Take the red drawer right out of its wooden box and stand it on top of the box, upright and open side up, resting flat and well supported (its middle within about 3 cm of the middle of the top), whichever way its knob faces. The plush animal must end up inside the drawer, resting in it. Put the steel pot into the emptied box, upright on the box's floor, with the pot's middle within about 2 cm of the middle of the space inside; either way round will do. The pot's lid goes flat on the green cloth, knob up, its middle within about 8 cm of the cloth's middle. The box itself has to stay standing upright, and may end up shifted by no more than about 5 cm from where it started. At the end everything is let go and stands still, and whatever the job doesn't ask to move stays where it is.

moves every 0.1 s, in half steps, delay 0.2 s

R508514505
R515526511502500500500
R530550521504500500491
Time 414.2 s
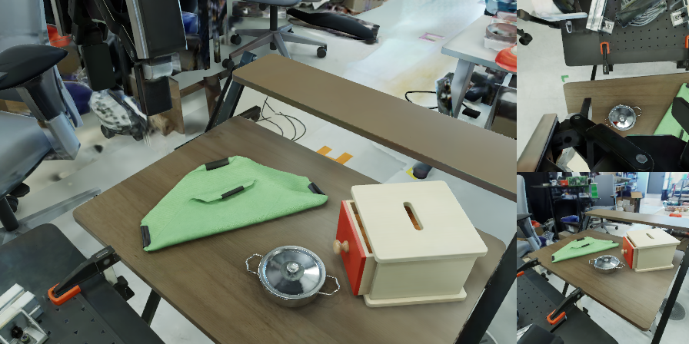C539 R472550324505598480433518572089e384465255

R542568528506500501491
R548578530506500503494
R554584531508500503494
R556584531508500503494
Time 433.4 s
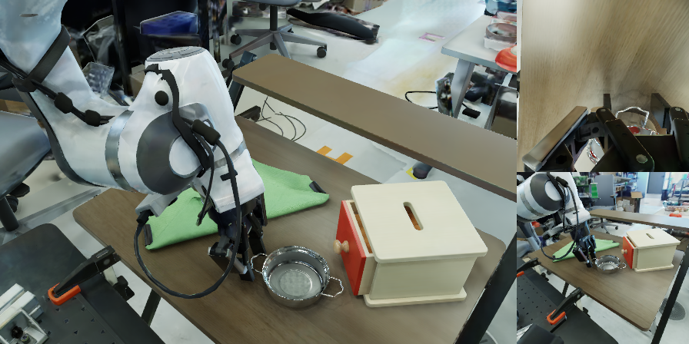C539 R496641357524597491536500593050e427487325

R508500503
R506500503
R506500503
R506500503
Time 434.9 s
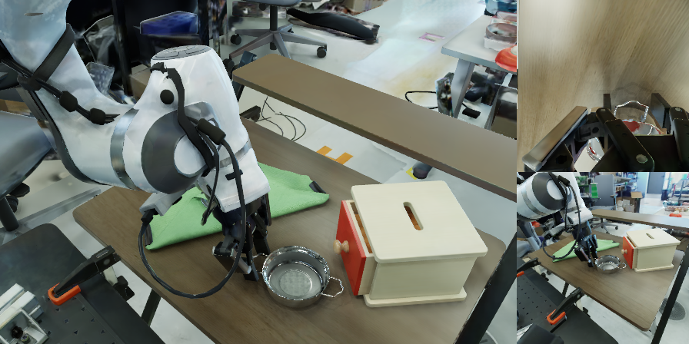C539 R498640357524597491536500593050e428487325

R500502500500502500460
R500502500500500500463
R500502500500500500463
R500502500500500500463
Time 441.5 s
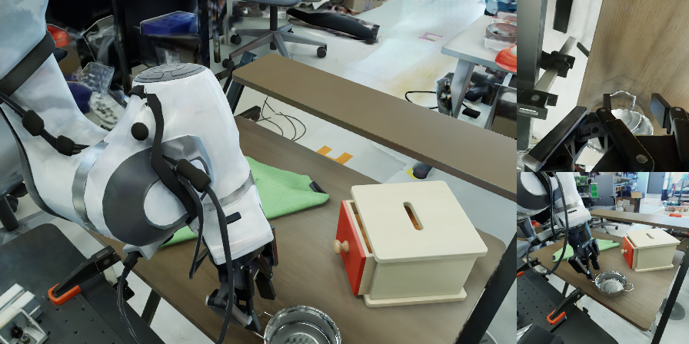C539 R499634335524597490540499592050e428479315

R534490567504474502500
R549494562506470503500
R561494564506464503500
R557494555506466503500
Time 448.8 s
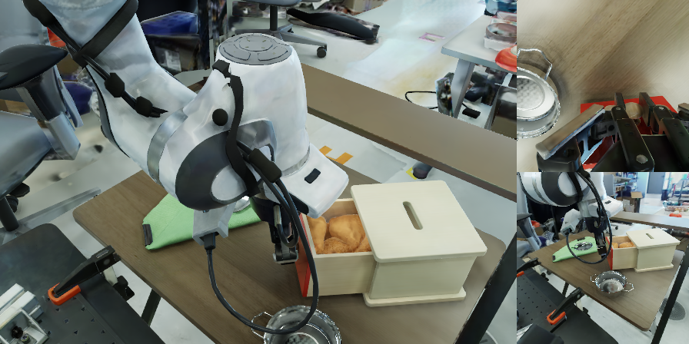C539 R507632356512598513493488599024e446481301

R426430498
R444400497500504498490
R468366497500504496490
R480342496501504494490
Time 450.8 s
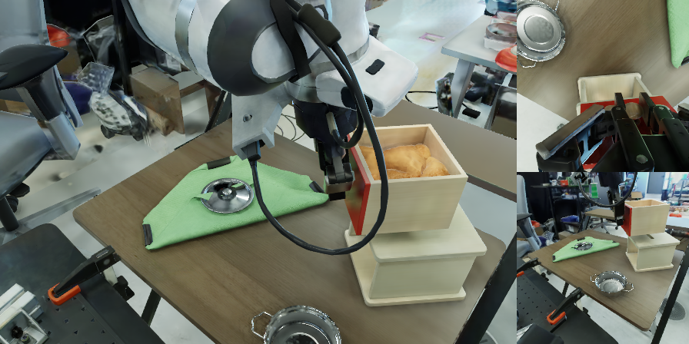C539 R524600357518597513494487599024e435471292

R559524513
R551520512
R545518514
R539518513
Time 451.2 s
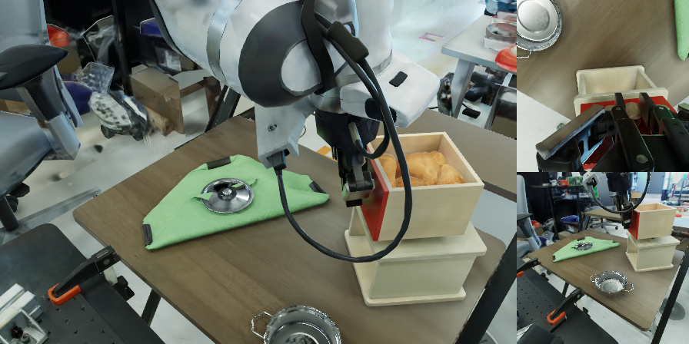C539 R530604358518597513495488599024e440474294

R537520513
R535522511
R535522511
R535516511
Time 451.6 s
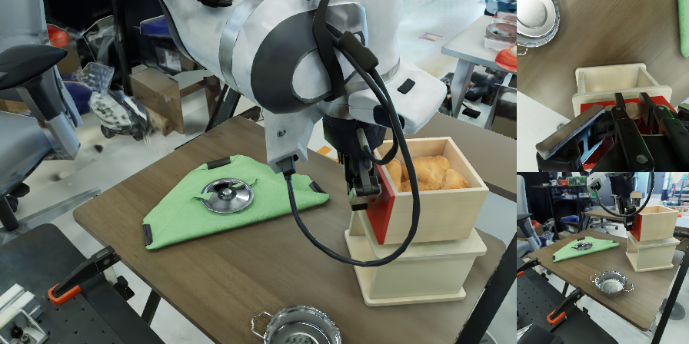C539 R532606358518598513495488599024e442476295

R533512511
R531506513
R529504511
R527504510
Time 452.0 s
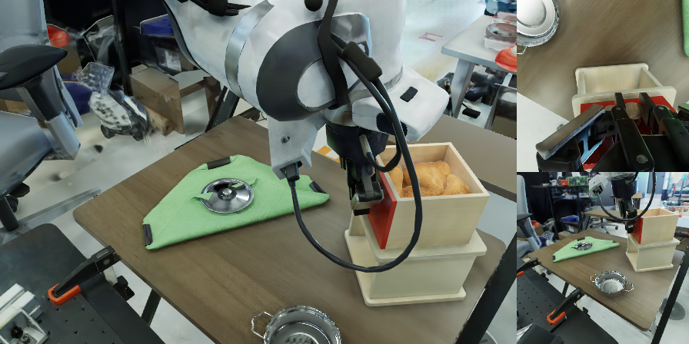C539 R533608358517598513495488599024e444477296

R527504510
R523504510
R517506508
R508504505
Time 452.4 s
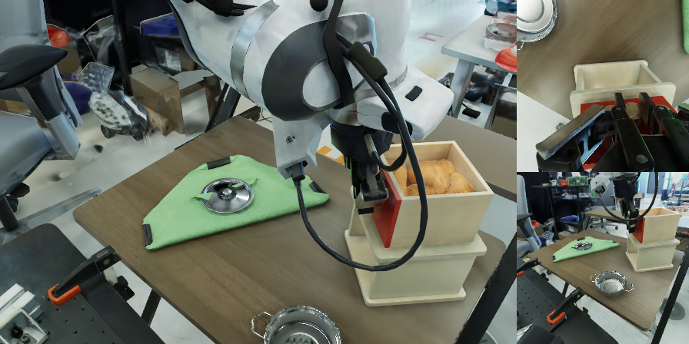C539 R535608358518597513494488599024e444478296

hold
hold
R494500499
R494500499
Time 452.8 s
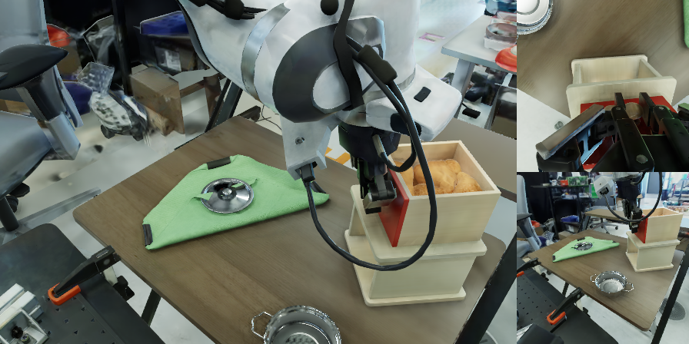C539 R537608359519597513494488599024e446479297

R494500499
R494500499
R494500499
R494500499
R494500499
R494500499
R496500498
R496500496
R496500496
R496500496
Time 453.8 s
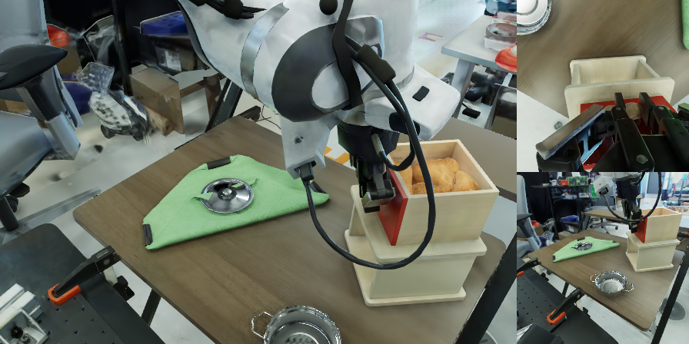C539 R536608360518597514494487599024e446479297

R496500496
R496500496
R496500496498500502532
R496500496498500502532
R496500496498500502532
R498498498498500500524
R500496498500500500515
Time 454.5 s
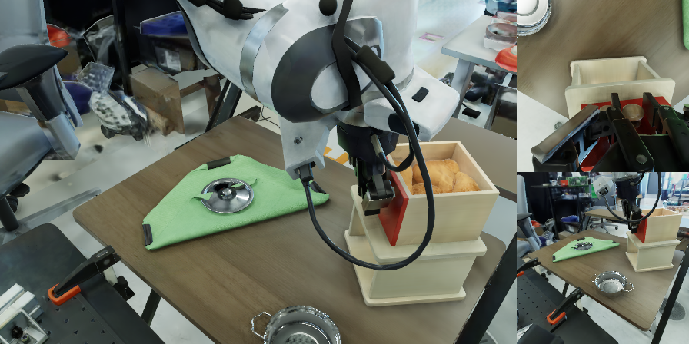C539 R536608360518597513494488599037e446479297

R502496498500500500505
R502496498
hold
hold
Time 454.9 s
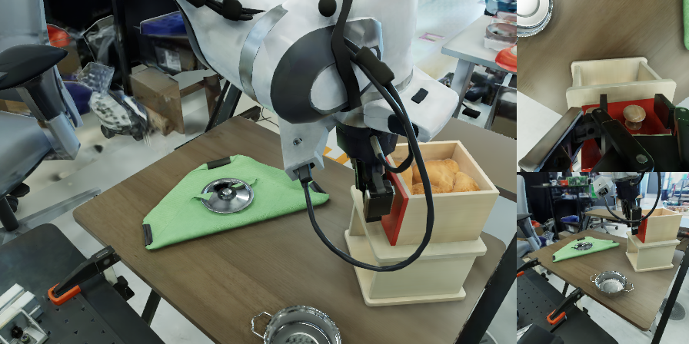C539 R536608359518597513494488599056e446479297

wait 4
R484500499
R470500499
R440502493498502500500
R418504491498506498500
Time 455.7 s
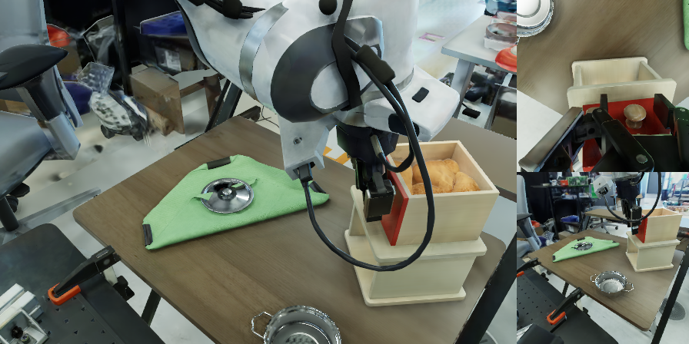C539 R536608359518598513494488599056e445478297

R411504490498508496500
R410512478497518492500
R412520468495524490500
R415526460493530487500
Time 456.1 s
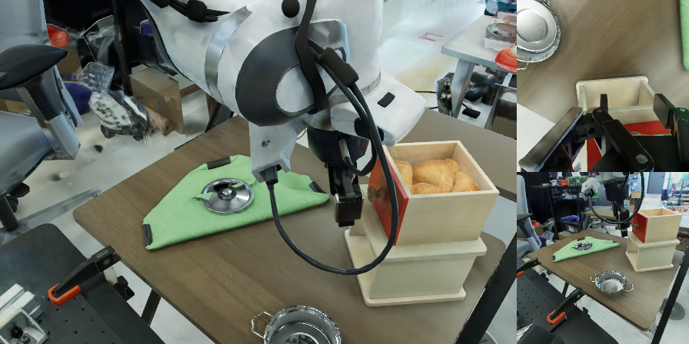C539 R525610358516598511496489599056e441476296

R417530459493532487500
R419532459495536488500
R425530461497534488500
R431534458495536486500
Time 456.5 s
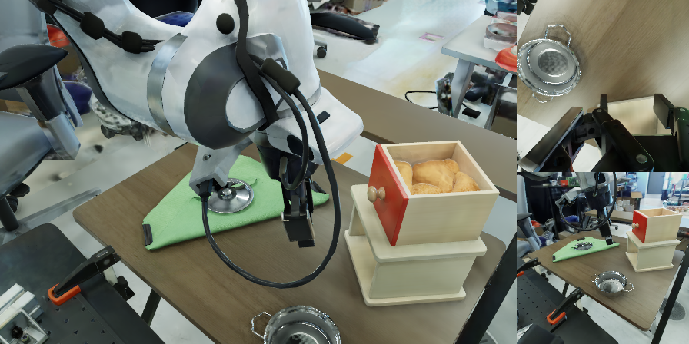C539 R513615351521598503509495600056e434473297

R436538454495538486500
R449534463497534486500
R459542462497532486500
R468552457495534484500
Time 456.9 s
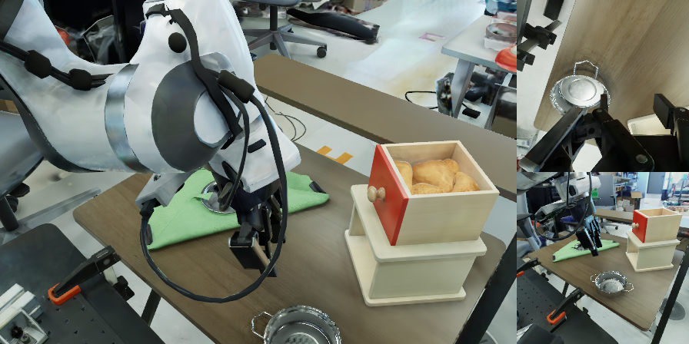C539 R502620343526596493526500597056e429472301

R477554462495530484500
R492562471497522486500
R508562483499514488500
R519560488499510490500
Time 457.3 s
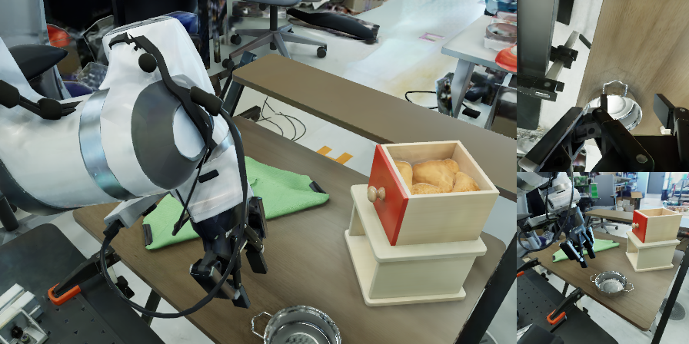C539 R495626335529595485541502591056e425473306

R525554490499506492500
R526544498501504492500
R528534506503502492500
R529528511503502492500
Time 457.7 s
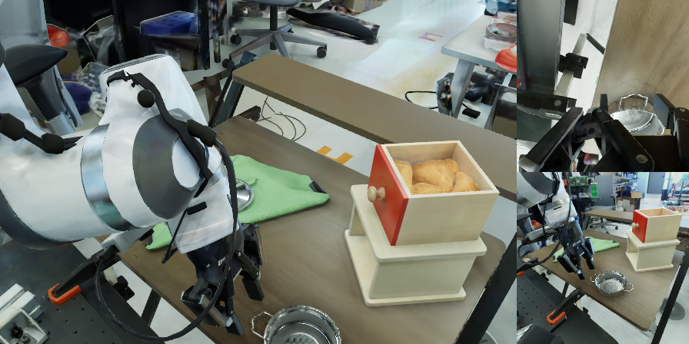C539 R494634330529594481547503588056e425478314

R529524513503500492500
R529524513503500492500
R529524513505500494500
R529526513505500494500
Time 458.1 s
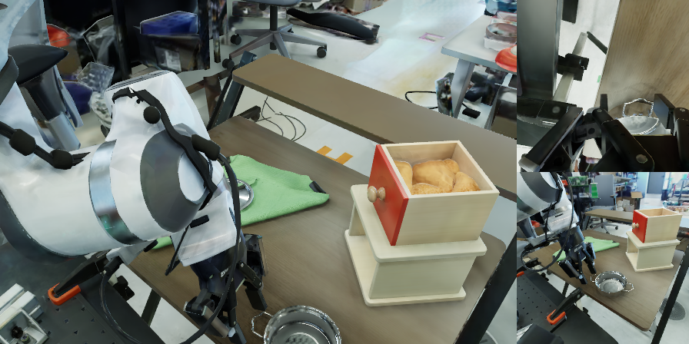C539 R495637329530593480548503588056e426481318

R527522512505500494500
R523518514505500494500
R521514516504500496500
R519510518
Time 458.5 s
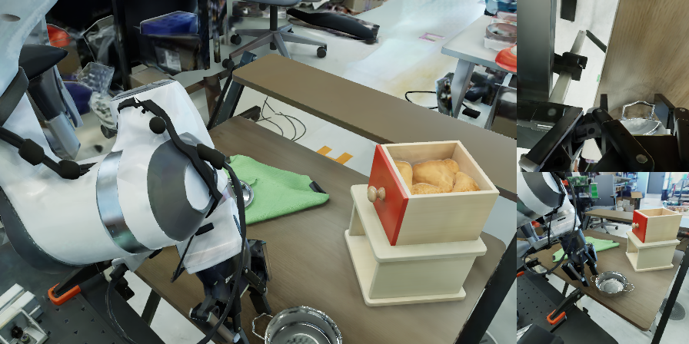C539 R497639329531593480548503588056e427483321

R519510518504500496500
R516510519
R513510517
R507510511
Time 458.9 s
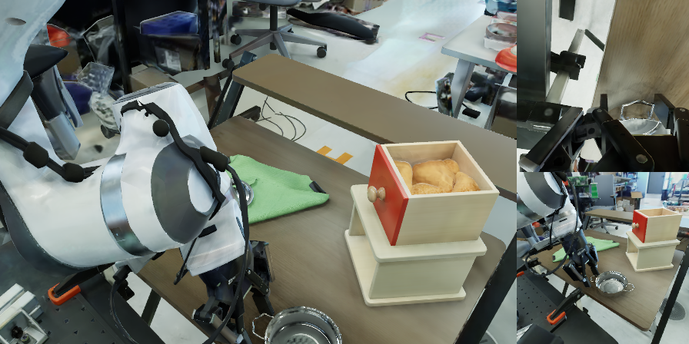C539 R498639329532593481548502588056e427484322

R503506506
hold
hold
hold
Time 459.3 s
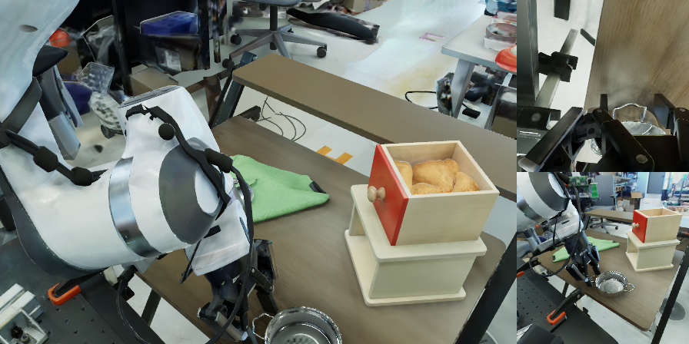C539 R499641331533593482548501588056e427486323

R498496500
R498496500
R498496500
R498496500
R498496500
R498496500
R498496500
R498496500
R498496500
R496498500
R496498498
R496498498
R496500496
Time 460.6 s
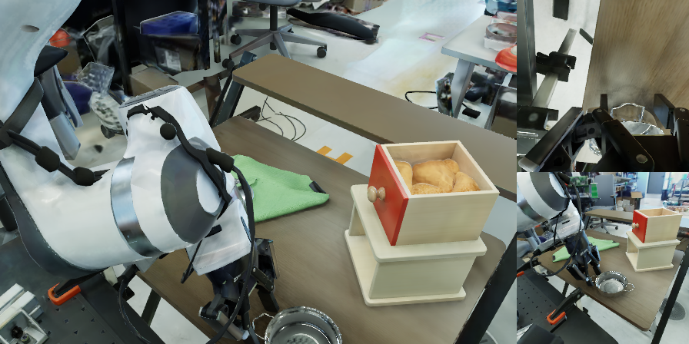C539 R499641331533593482548500588056e428486323

R496500496
R496500496500500500460
R496500496500500500460
R498500498500500500460
R500498500500500500460
R500498500500500500464
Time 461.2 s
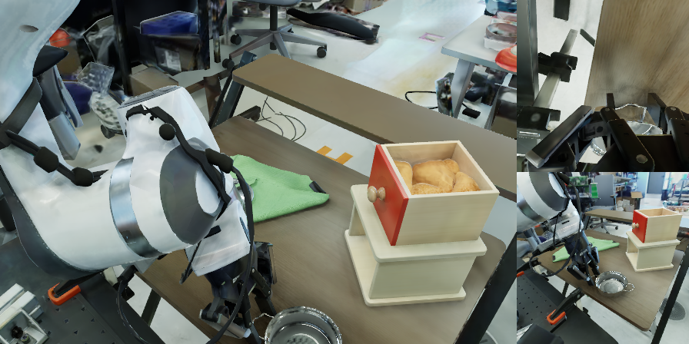C539 R499641331532593482548500588040e428486323

R502498500500500500464
R502498500500500500464
hold
hold
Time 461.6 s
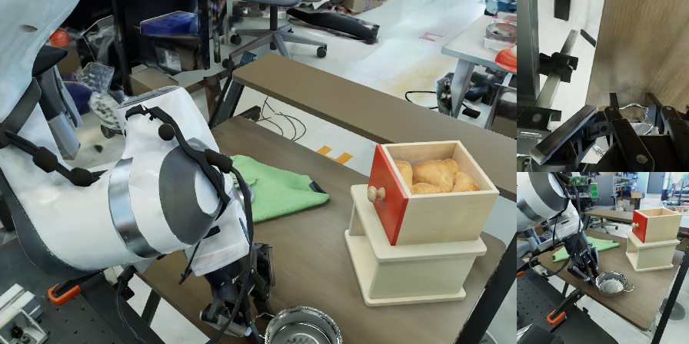C539 R499641331532593482548500588036e427485323

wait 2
R502484500
R500470500
R496450522498490500490
R490436541498482500490
R484448567498472500490
R477468584498468500490
R474488590496466500490
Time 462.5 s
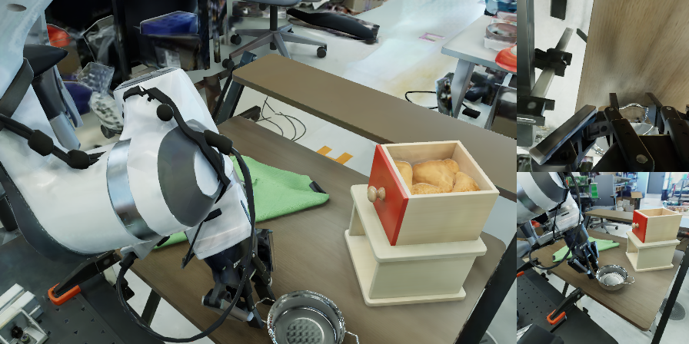C539 R499634336534593485543499590036e426481319

R480502595494460499490
R491508600494456497490
R501508580494462497490
R527512555494460497490
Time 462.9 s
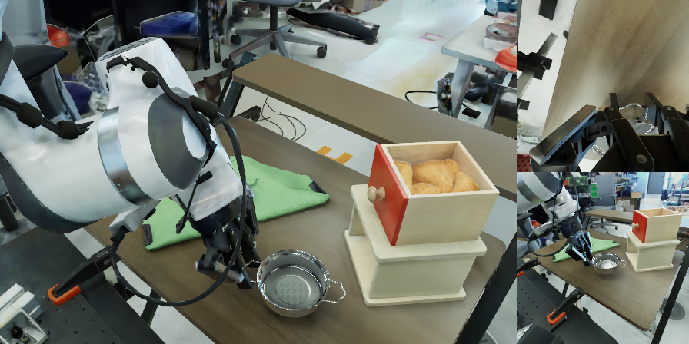C539 R495632348534593492528498596036e424479317

R547516532494454497490
R573520514496454498490
R590524508498456498490
R593528510498468498490
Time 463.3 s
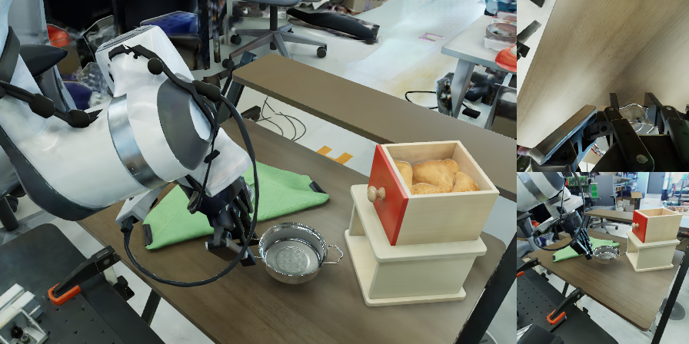C539 R496630356536593497509499600036e425480317

R591530516498478498490
R590534524498486498490
R590536530498490500490
R592538528498494500490
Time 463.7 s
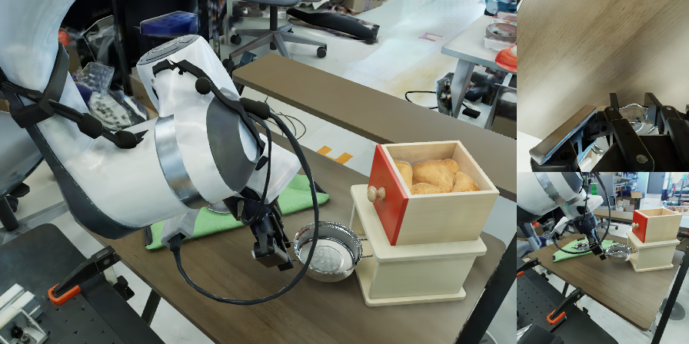C539 R511631354537593502495499600036e435483315

R588538524
R570536522
R556538521
R546540520
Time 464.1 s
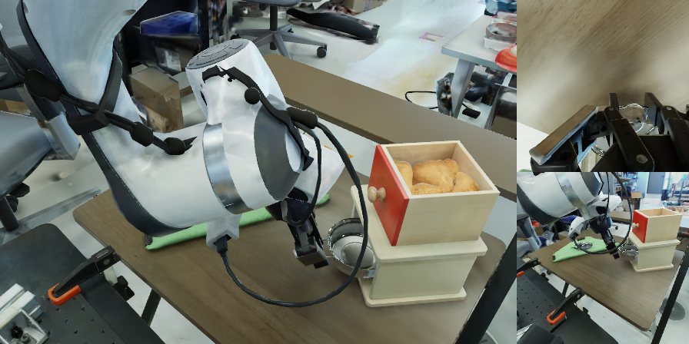C539 R522631356538593504493499600036e443486313

R540540520
R534538519
R528538519
R523538516
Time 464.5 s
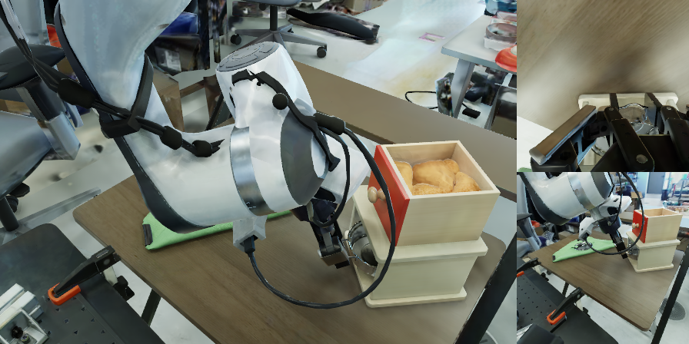C539 R529632356538592504493499600036e447489312

R519540516
R519540516
R519540516
R515540517
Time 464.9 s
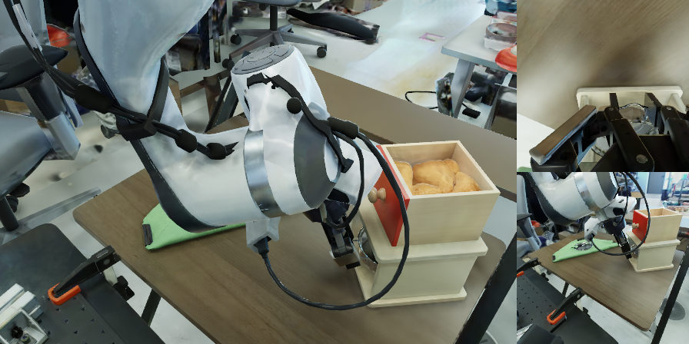C539 R533633357538592504492499600036e450491312

R509538517
R503536516
R499534514
R499532514
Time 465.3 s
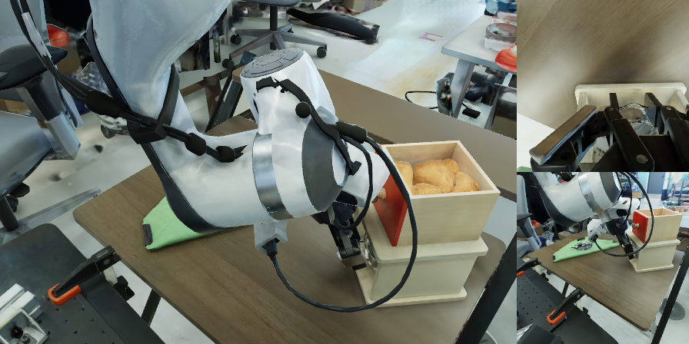C539 R535634357538592504492499600036e452492312

R499528512
R501520508
R502510504
hold
